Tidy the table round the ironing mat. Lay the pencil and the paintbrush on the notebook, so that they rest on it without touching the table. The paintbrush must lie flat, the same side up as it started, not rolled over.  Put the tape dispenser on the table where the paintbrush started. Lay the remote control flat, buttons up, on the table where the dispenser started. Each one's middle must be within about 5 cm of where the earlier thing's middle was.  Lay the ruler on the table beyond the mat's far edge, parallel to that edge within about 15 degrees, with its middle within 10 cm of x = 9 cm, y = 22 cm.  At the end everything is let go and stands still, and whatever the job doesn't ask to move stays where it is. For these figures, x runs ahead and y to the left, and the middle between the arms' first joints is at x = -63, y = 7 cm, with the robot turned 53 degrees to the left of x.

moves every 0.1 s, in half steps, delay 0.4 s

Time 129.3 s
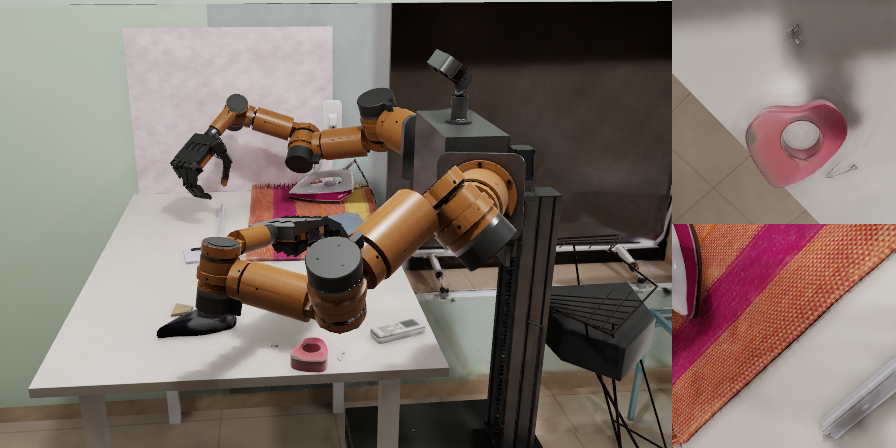C521 R392679804551585514584448514059e464648857 L489669609534592480491524597136e498649533

R491498480497498505500e499502494
R482494460495496511500e498506489
R476492440494496513500e493508481
R471488418492494516500e493508474
R470486401489492521500e491512469
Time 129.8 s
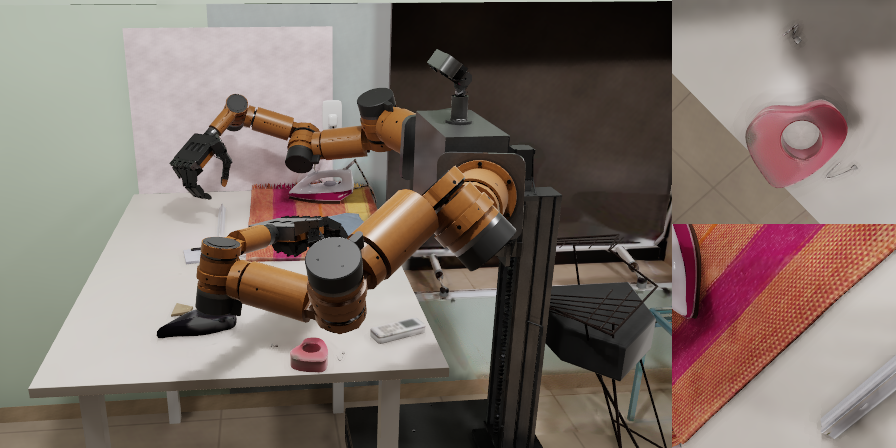C521 R391679804551585514584448514059e464648857 L489669609534592480491524597136e498649533

R472482387486492522500e492516464
R476476374483492523500e491514459
R481472362482494522500e493516455
R489470356478494519500e493518451
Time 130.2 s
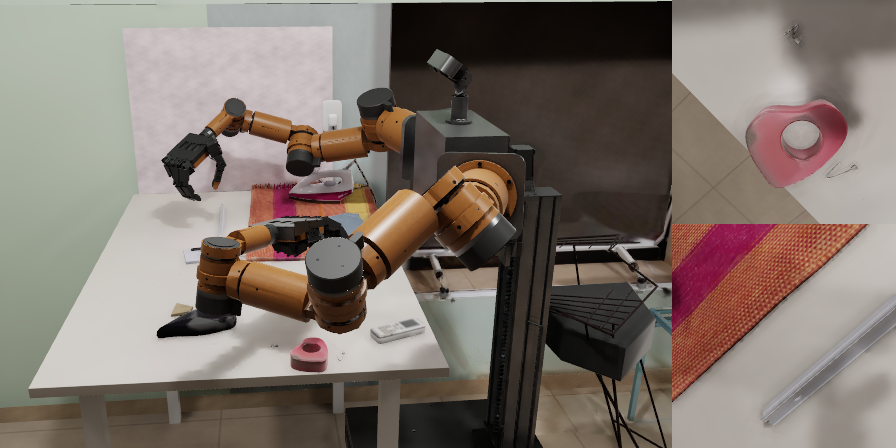C521 R385676789538592510589460520060e463650852 L489669609534592480491524597136e498649533

R499466352476496520500e496520450
R508466353475498517500e498520447
R516468354477500514500e500520443
R523470359477502509500e501518442
